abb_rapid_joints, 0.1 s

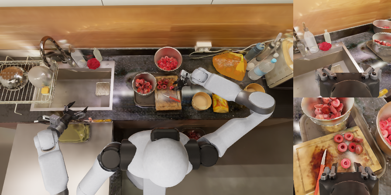R joints -138 -36 86 100 63 -33 -34, 478 -154 69, 14 41 -90, 94 -33 0, 48. L joints 134 -52 -112 -122 -51 33 49, 300 460 245, 76 -29 -58, -37 -93 -2, 90. Camera 14 58 1235, 31 -1 -95, -2 -100 0
T_ROB_R: MoveAbsJ [-137.8,-36.2,85.8,99.7,63.5,-33.0,-34.1], vmax, fine, tool0;
T_ROB_R: g_MoveTo 48.3;
T_ROB_L: MoveAbsJ [133.8,-52.1,-111.7,-122.3,-51.5,33.3,48.7], vmax, fine, tool0;
T_ROB_L: g_MoveTo 89.8;

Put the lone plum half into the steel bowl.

T_ROB_R: MoveAbsJ [-137.9,-38.4,82.9,98.6,65.3,-31.0,-31.7], vmax, fine, tool0;
T_ROB_R: g_MoveTo 47.8;
